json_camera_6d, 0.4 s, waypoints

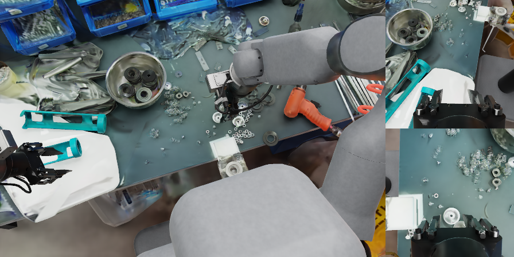R 78 -41 1117, -20 37 91, -30 -91 30, 43. L -309 81 910, 40 5 91, 52 81 -28, 49. Camera 1076, 0 -32 -95
{"right": {"position": [0.078, -0.041, 1.117], "rotation": [-0.935, 0.208, -0.288, -0.295, -0.906, 0.304], "gripper": 0.043}, "left": {"position": [-0.309, 0.081, 0.910], "rotation": [0.753, -0.585, -0.299, 0.518, 0.809, -0.278], "gripper": 0.049}}

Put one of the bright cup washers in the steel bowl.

{"right": {"position": [0.078, -0.036, 1.135], "rotation": [-0.935, 0.208, -0.287, -0.295, -0.906, 0.304], "gripper": 0.043}, "left": {"position": [-0.309, 0.081, 0.910], "rotation": [0.753, -0.586, -0.300, 0.519, 0.808, -0.278], "gripper": 0.050}}
